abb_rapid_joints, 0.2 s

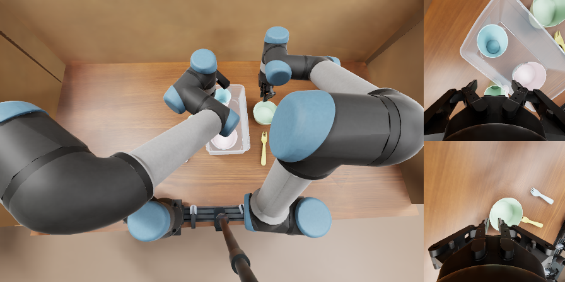R joints -186 -70 108 -116 -95 70, 506 -187 95, -22 -6 -97, -94 -24 23, 24. L joints -218 -84 122 -128 -90 11, 438 72 135, 0 0 -100, -76 -65 0, 85. Camera 40 55 918, 30 0 -95, -2 -100 0
T_ROB_R: MoveAbsJ [-185.9,-70.0,108.4,-115.8,-94.6,70.4], vmax, fine, tool0;
T_ROB_R: g_MoveTo 24.0;
T_ROB_L: MoveAbsJ [-218.5,-83.7,121.9,-128.0,-90.0,10.8], vmax, fine, tool0;
T_ROB_L: g_MoveTo 84.6;

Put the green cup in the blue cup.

T_ROB_R: g_MoveTo 23.7;
T_ROB_L: MoveAbsJ [-217.2,-91.0,131.1,-130.0,-89.9,38.9], vmax, fine, tool0;
T_ROB_L: g_MoveTo 85.0;
